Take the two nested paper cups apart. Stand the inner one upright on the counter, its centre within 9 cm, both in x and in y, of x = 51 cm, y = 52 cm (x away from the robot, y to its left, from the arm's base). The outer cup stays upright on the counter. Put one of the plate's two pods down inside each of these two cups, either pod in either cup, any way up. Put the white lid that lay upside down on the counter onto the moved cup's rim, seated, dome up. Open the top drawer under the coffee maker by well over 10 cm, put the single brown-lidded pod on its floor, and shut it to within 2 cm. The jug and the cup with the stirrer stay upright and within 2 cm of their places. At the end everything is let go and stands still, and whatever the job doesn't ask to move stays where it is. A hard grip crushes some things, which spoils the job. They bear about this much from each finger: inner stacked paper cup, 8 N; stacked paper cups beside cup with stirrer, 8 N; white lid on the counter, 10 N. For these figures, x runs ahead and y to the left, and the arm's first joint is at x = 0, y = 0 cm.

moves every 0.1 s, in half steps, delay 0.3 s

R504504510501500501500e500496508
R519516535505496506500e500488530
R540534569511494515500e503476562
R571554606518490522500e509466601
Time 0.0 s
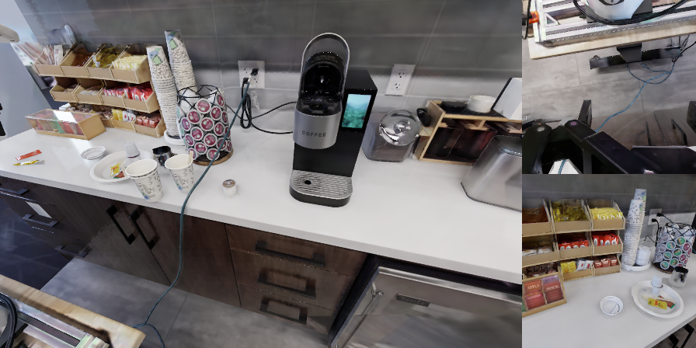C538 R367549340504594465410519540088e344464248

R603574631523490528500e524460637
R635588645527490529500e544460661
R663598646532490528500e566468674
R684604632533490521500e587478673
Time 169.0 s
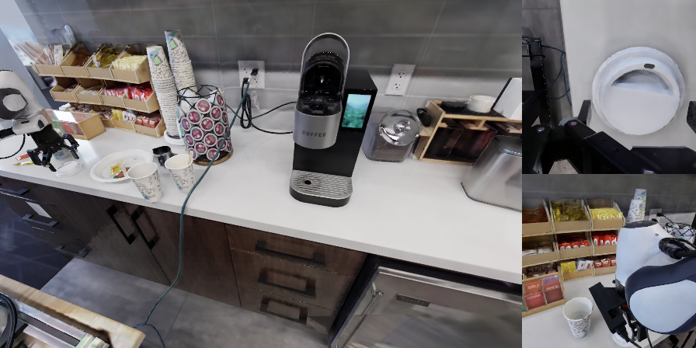C538 R304621420503600498529501596088e320484328

R487504507504502507500
R491504505503500506500
R497504503
hold
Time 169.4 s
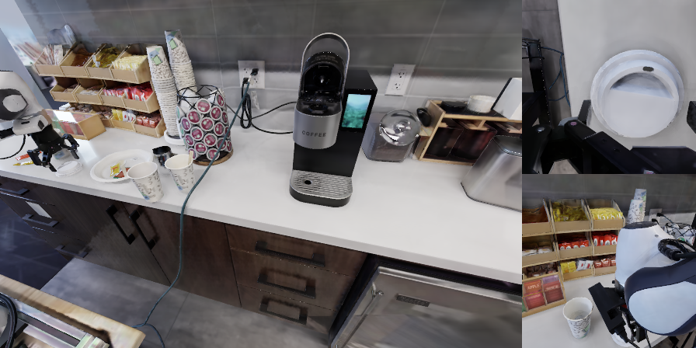C538 R303621420502600499530500595088e320484328

hold
hold
hold
hold
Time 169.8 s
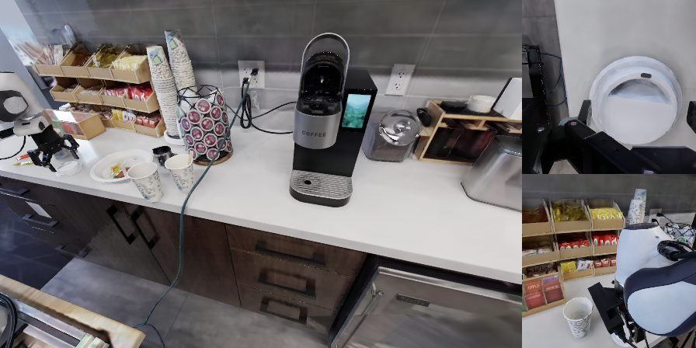C538 R302622421500600500531500595088e320484328

hold
hold
hold
R500498497500500500487
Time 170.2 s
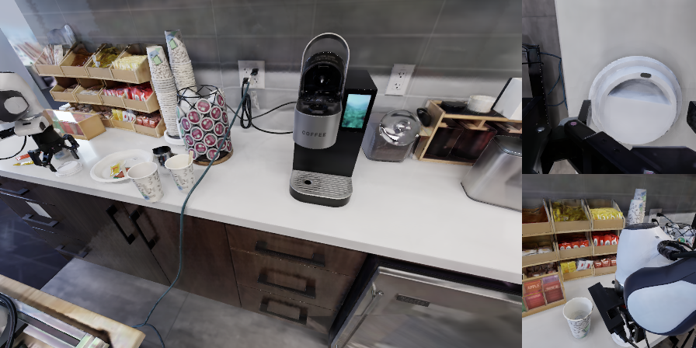C538 R302622421500600500530500595088e320484329

R500498497500500500487
R500498497500500500490
hold
hold
hold
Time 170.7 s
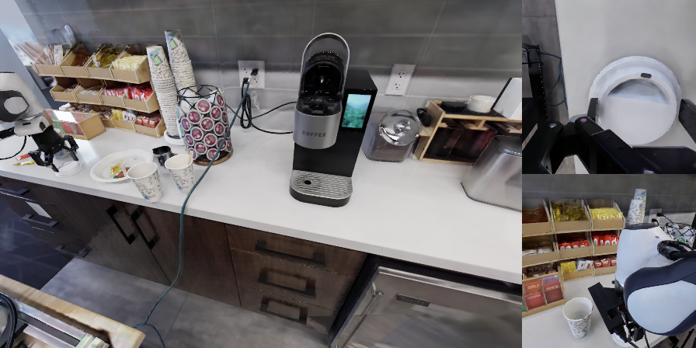C538 R302622421500600500530500596075e320484329

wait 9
R500502500
R501506501
R501510501
R501514501
R501514501
R500512503
R500510506
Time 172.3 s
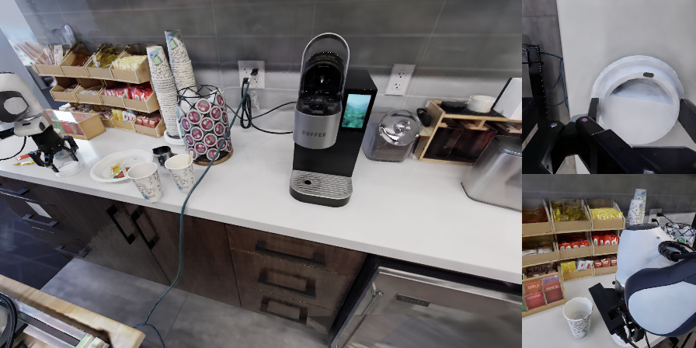C538 R302622420500600500530500595075e320484328

R500510506
R500510506
R500510506
R500510506
R500508506
R500508506
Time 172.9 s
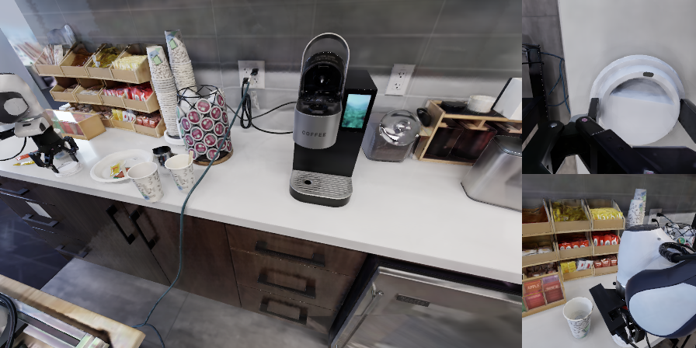C538 R302622420500600500530500595075e320484328

R500506506
R500506506
R500504506
R500504506
R501504504
R500504503
R500504500
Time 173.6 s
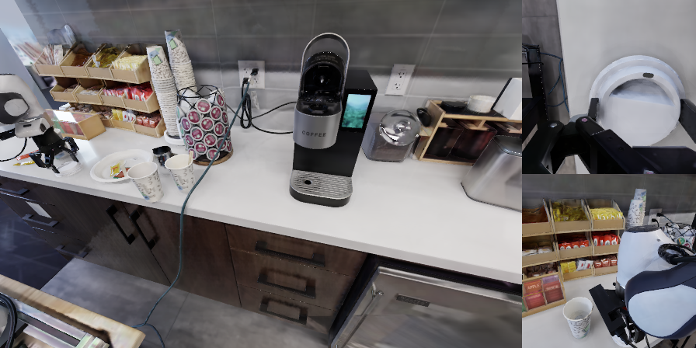C538 R302623420500600500530500596075e320485329

R501504499
R500504497
R500504497
R500504497
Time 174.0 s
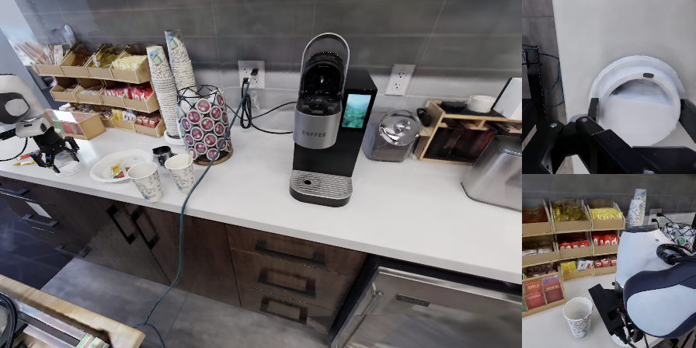C538 R302623421500600500530500596075e320485329

R500504497
R500504497
R502504496
R502490496
R502476496
R502460496
R502444496
R502422496
R500404492
R500414489
R502432485
R505452482
R509466481
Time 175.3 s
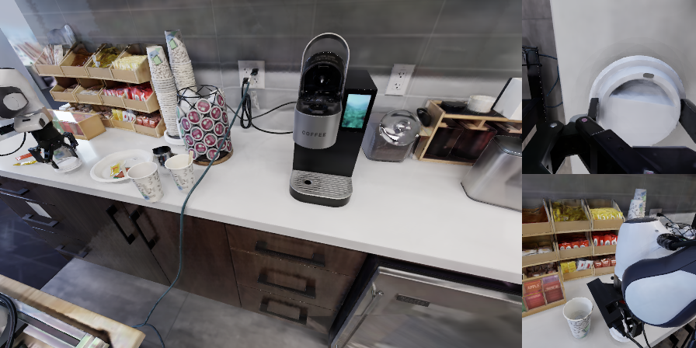C538 R302618423499600501530500595075e320484328

R509470481
R506472483
R503478483
R502486487
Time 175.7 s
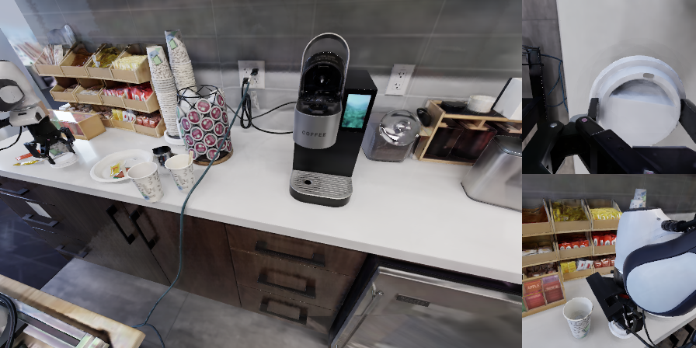C538 R302613423500600500529500596075e322481326

R503496492
R503502497
R501504501
R500504506
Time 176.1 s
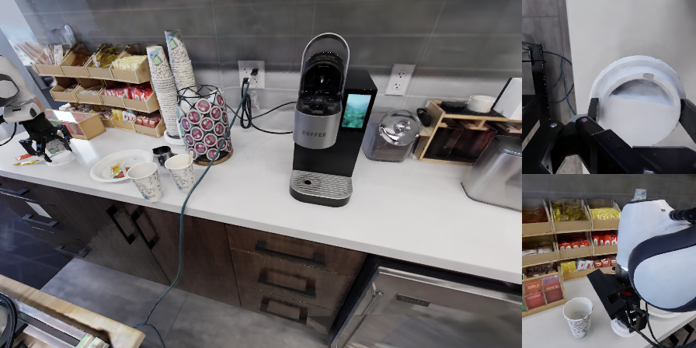C538 R302610420500600500530500596075e323479324

R498502507
R498502507
R498502507
R498502507
R498502507
R498502507
R498502507
R494470511
R491440514
R487412515
R486392508
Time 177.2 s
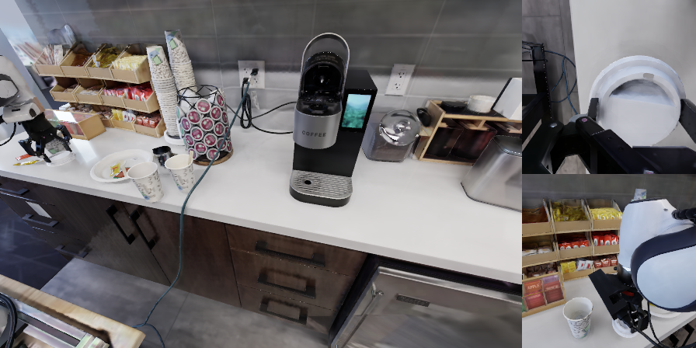C538 R302610420500600500530500596075e323478323

R480388511
R475392515
R464410528
R453430541
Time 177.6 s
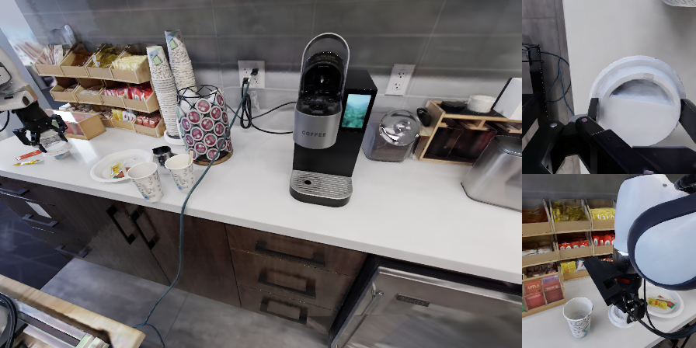C538 R301599424501600501529499596075e324476321

R462458533
R460480542
R459498547
R457506551
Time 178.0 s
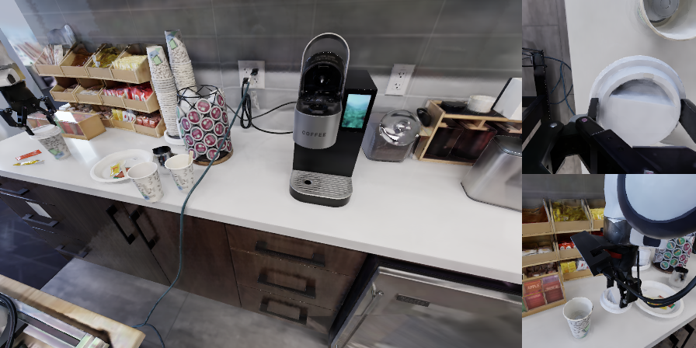C538 R294583429499600501530499596075e325475320

R466510540e482542542
R466510537e487540542
R469508531494502503500
R473504530
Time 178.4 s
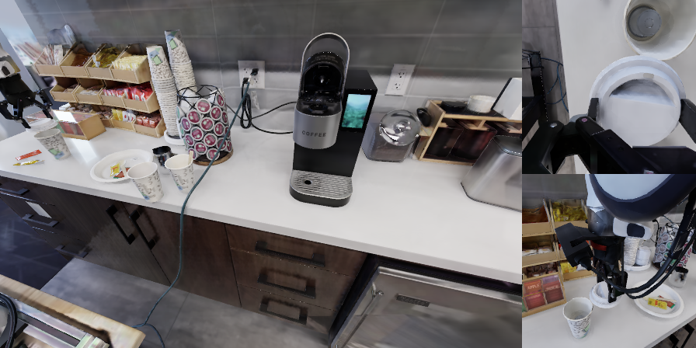C538 R290582435501600502529498596075e322479323

R475504526
R477506522
R477506519
R475508518
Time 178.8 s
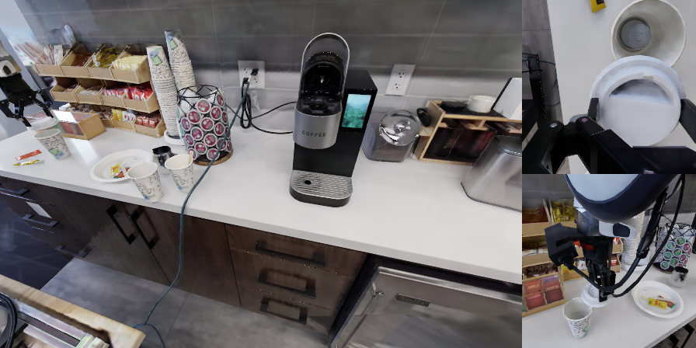C538 R287582438501600502530498595075e321482326

R475506518
R477508513496500504500
R481508509496500504500
R486508505496500504500
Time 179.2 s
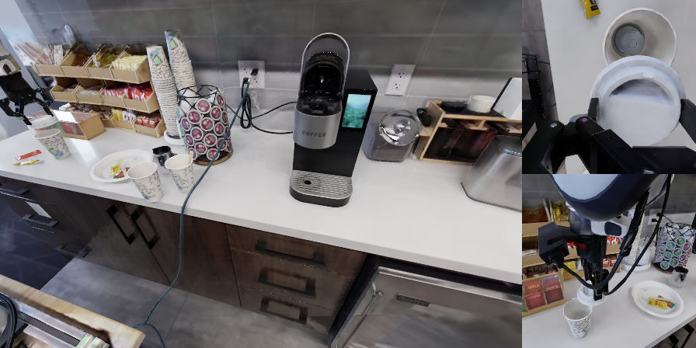C538 R285581441502600502530498595075e320485329

R487508501494500505500
R489506500494502505500
R489506500494502505500
R489506500496502504500
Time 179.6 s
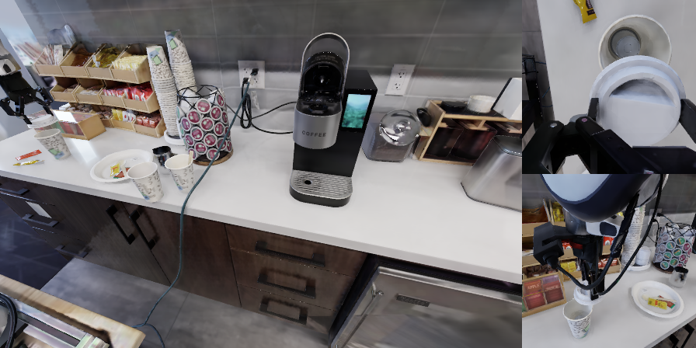C538 R284582443502600502529497596075e319486330

R490506501
R494504500
hold
hold
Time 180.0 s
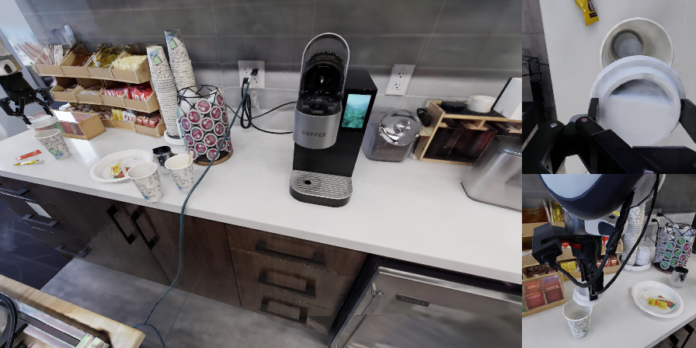C538 R283582442501600500530499595075e319487331

hold
hold
R481512509
R465524519
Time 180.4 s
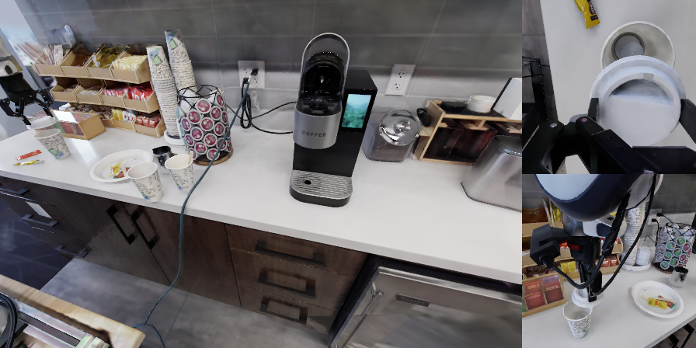C538 R282583443500600500530500595075e319488331

R462528521
R467534523
R474534522
R482530516
R488524514
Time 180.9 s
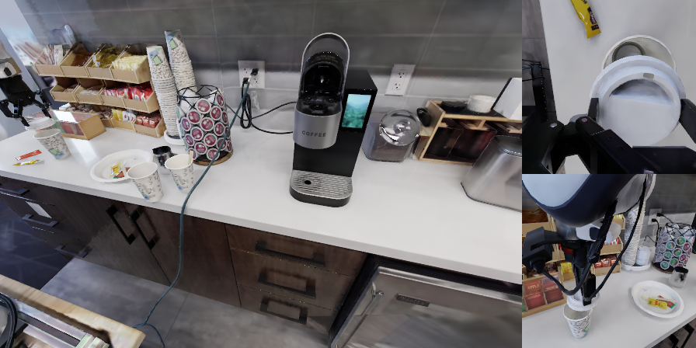C538 R278585444500600500530500595075e318491333

R493520510
R494520508
R496514507
R498514507
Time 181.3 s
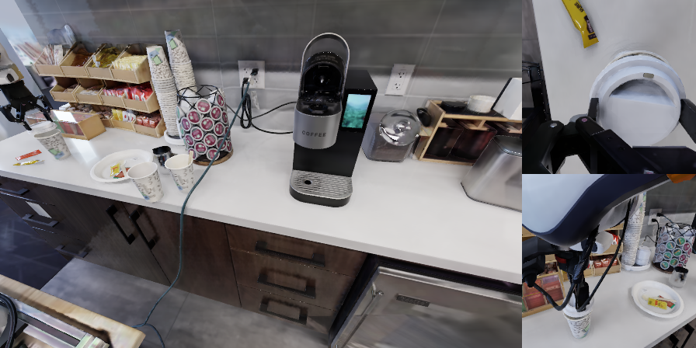C538 R276590445500600499530501595075e316495335

R498516507
R498512507
R496516507
R496518507
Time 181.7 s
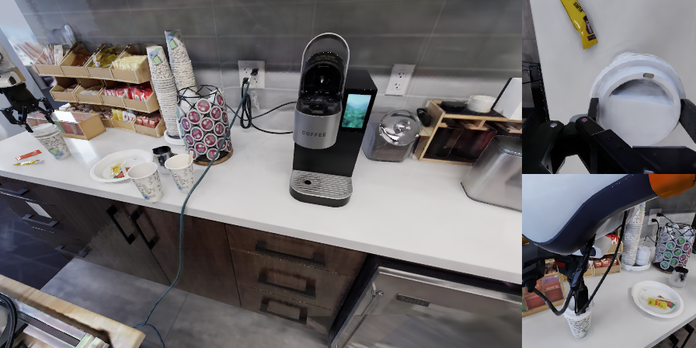C538 R276592446501600499530501595075e315497336

R495516510
R497510511
R497506511
R497504511
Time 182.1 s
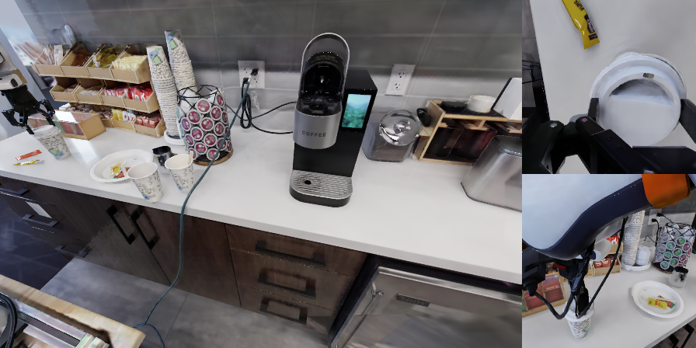C538 R276594445501600498530502595075e315497336

R495504510
R495504510
R497504508
R498504504
hold
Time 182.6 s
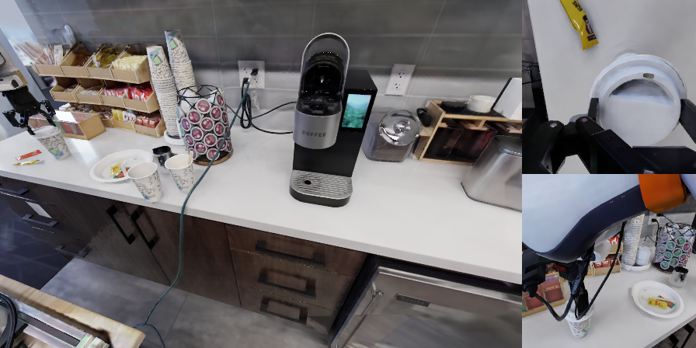C538 R275594446501600499530501595075e315498337

hold
R501504499
R500504497
R502504496
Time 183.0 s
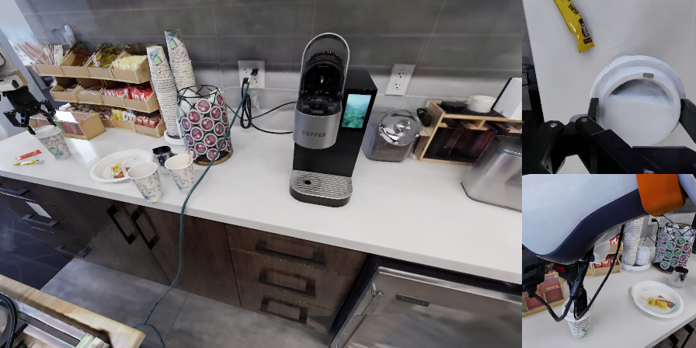C538 R275594447500600500530500595075e315498337

R502504496
R503504497
R503504497
R503502497
R504504496
R504506496
R503506494
R503506494
R503506494
R503506494
R503506494
R503506494
R503506494
R503506494
R503506494
R503506494
R503506494
R503504494
R503504494
R503504494497498500512
R503504494497498500512
R503504494497498500510
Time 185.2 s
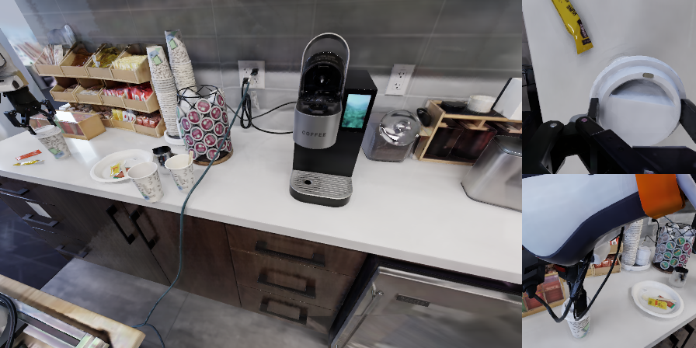C538 R275595447500600501530499595075e315498337

R500492503
R497484506
R496482507
R496482507
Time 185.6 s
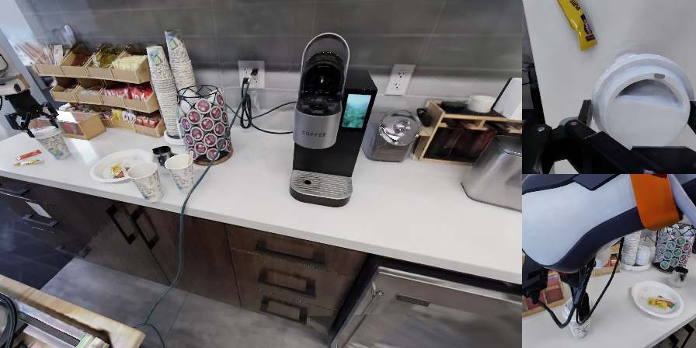C538 R276598445501600499531501595087e315498337

R497484506
R499490501
R500496497
R500500494
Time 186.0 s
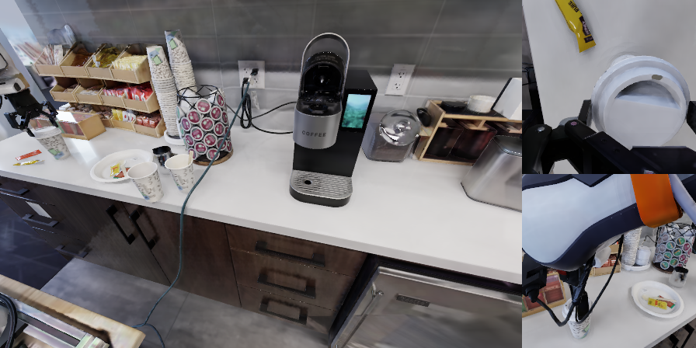C538 R275596446500600500530500595087e315498337

R500486494
R500472494
R502456496
R503444497
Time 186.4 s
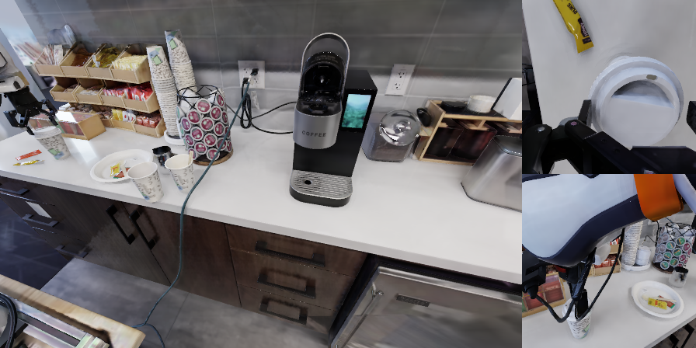C538 R275595447500600500530500596087e315498337

R514414495
R526388492
R526412492
R523444495
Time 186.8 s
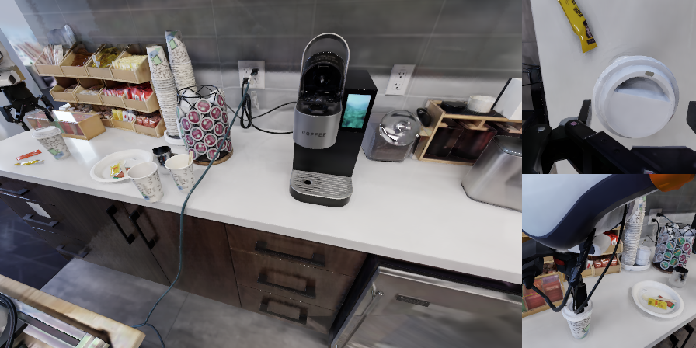C538 R275588446498600499529501596087e317495336

R519482496502500493500
R517506498500500492500
R516514499502500490500
R514512498502500490500
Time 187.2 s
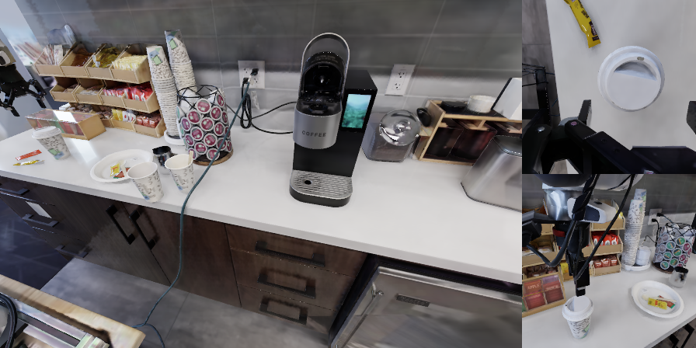C538 R276575446496600499530502595087e319491334

R510512499502502493500
R504508499
R501504501
hold
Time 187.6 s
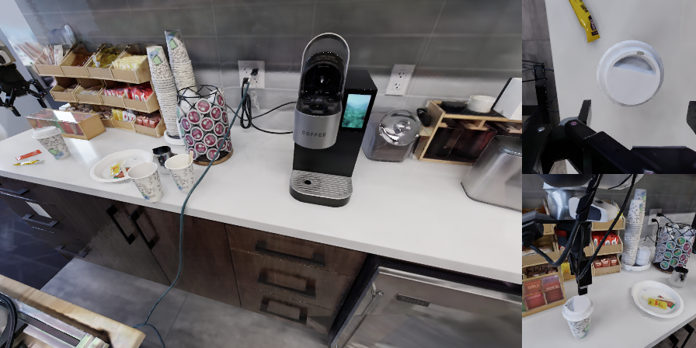C538 R278576445499600499529502596087e319491334

R498498504
R498500504
R498500504
R498500504
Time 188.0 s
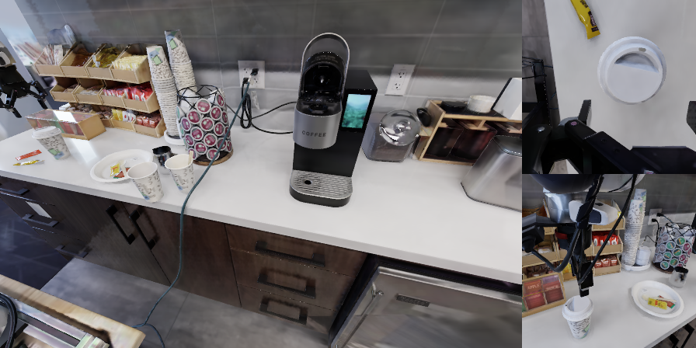C538 R278577445500600499530501595087e318491334

hold
hold
hold
hold
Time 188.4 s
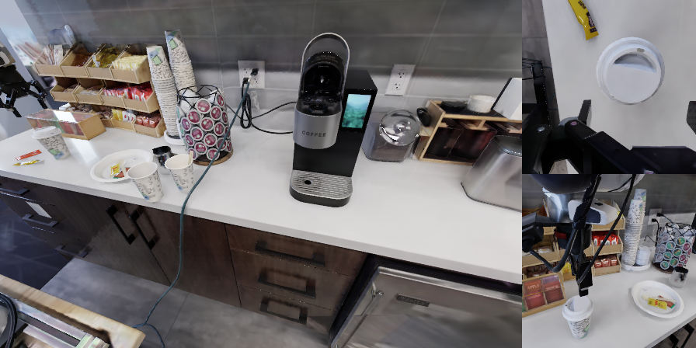C538 R278577445500600500530500595087e318491333

R496526501500498500460
R491546503500498500460
R487560504500498500460
R486552502499498501468
R484542501500500503477
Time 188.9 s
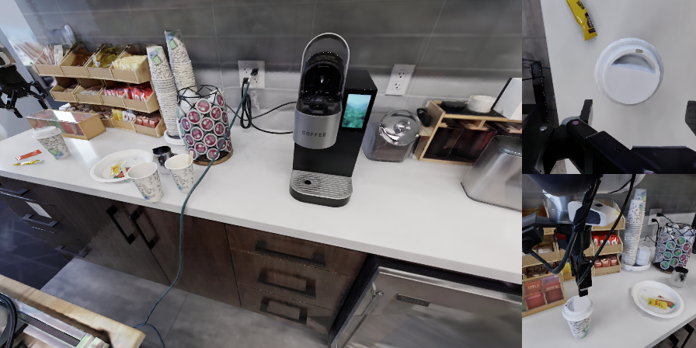C538 R278578446501600500530500595081e318491334

R486532500498500504486
R487520498498500504495
R487516498497500506500
R487516498498500507500
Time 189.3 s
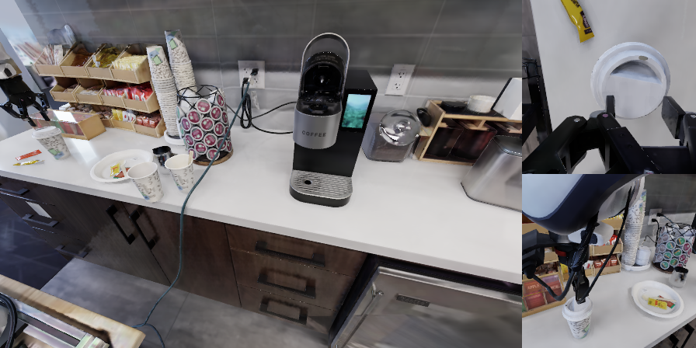C538 R277587446503600501530499595044e316495335

R487512498498500507500
R487514498498500507500
R489516497497500506500
R487514495497500506500
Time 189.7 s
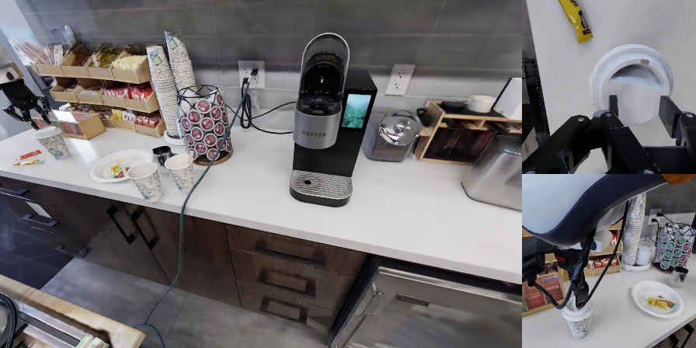C538 R277589447503600501530498595044e315496335

R487516495498500507500
R487518498498500507500
R489514497497502508500
R489512497496502507500
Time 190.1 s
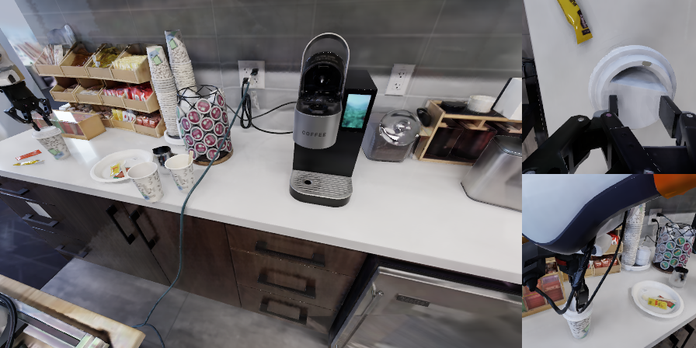C538 R277591447503600501530498596044e315496336

R489512497496502507500
R489510497496500507500
R489510497496500507500
R489510497496500507500
R492510497497500506500
R493510498
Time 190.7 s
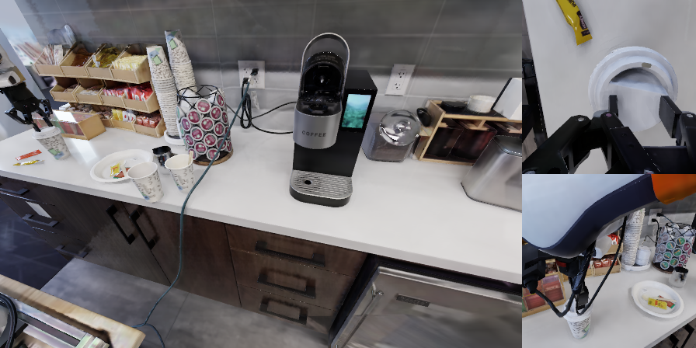C538 R277591447503600501530498595044e315496336

R493510498
R493510498
R493508498
R493508498
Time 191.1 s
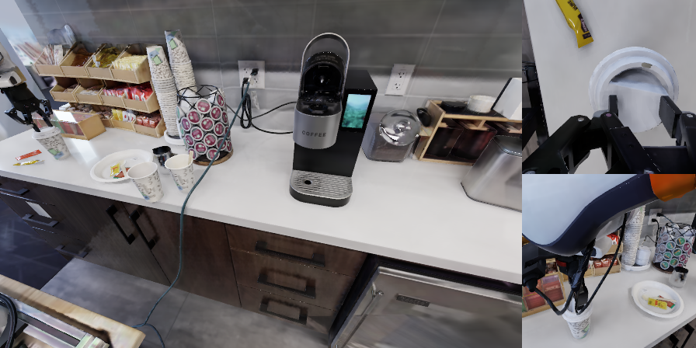C538 R276592446501600500531499595044e315496336

R493508498
R493508498
R493508498
R494508497
R494508497
R494494497
R494480497
R494464497
R494446497
R496448496
R500454494
R503464494
R504472493
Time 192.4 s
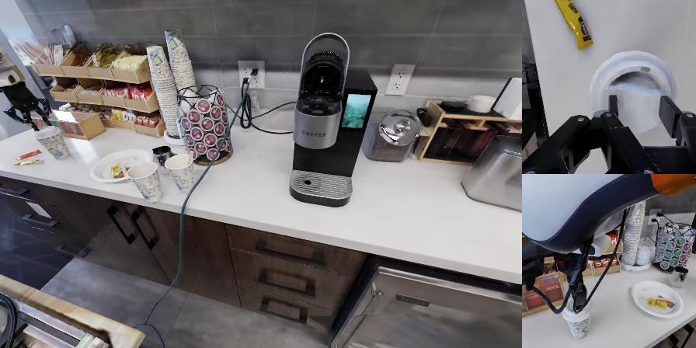C538 R275589447501600501530499595044e315496336

R504474493
R504476493
R504482496
R503490497
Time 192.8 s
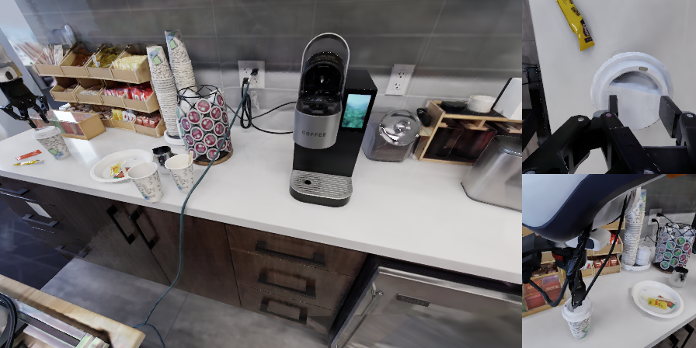C538 R275587447500600500530500595044e316495336

hold
R503504500
R503506500
R503506500
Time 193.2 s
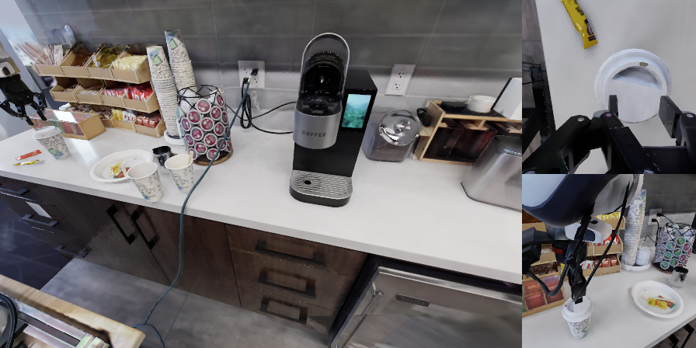C538 R275584446500600499530501595044e317494335

R503506500
R503506500
R503506500
R501506501
R501504501
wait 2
R501482501501500501540
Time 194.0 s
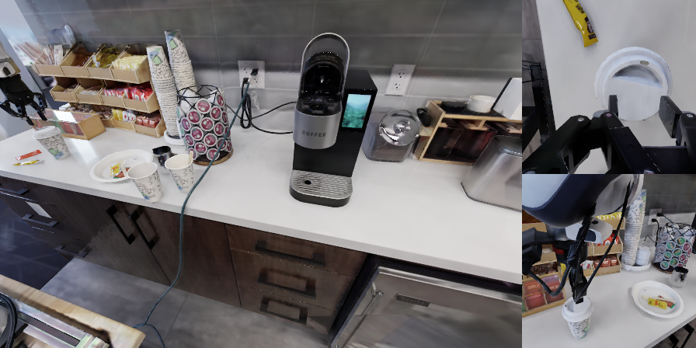C538 R276584446500600499530501595044e317494335

R501462501501500501540
R506444500501500501540
R507428499501500501533
R507438496500502500525
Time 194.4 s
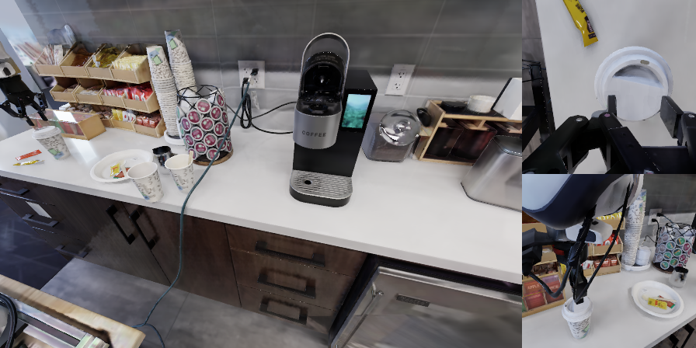C538 R276584446500600499530500595054e317494335

R506456495499502501516
R504476496497502500507
R503486497
R503490497
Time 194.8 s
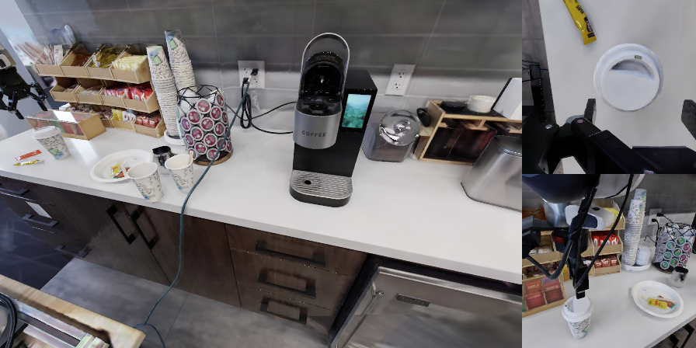C538 R276578446500600500530500596084e318492334

R503490500
R501490501
R501492501
R499496501
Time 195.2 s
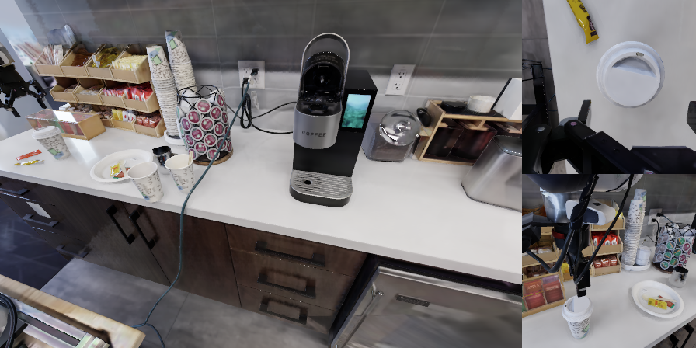C538 R277576446500600499530501596088e318491334

hold
hold
hold
hold
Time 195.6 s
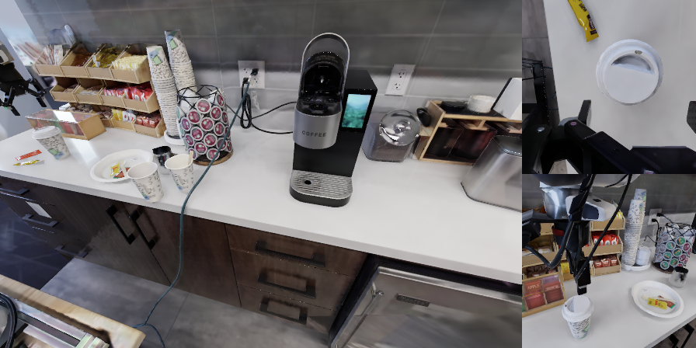C538 R277575446500600499530501596088e318491334

hold
hold
hold
hold
hold
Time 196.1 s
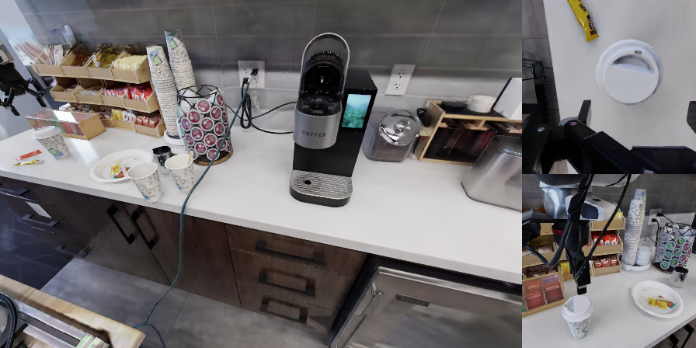C538 R277575446500600499530501595088e318491334

hold
hold
hold
hold
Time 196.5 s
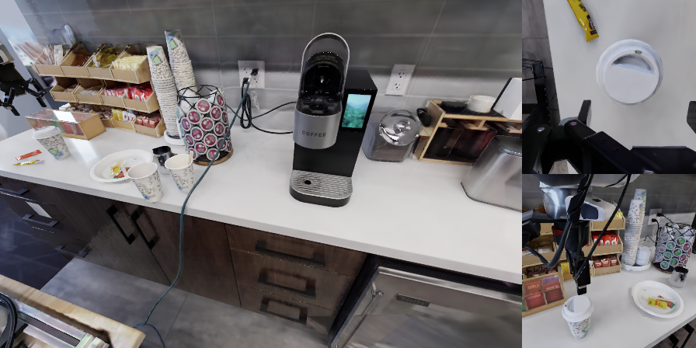C538 R277575446500600499530501595088e318491334

hold
hold
hold
hold
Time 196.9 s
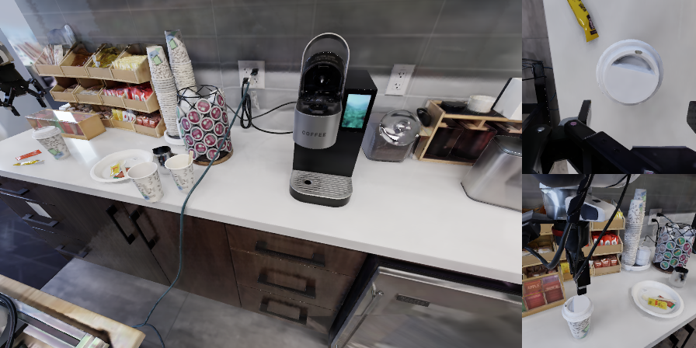C538 R277575446500600499530501595088e318492334

done
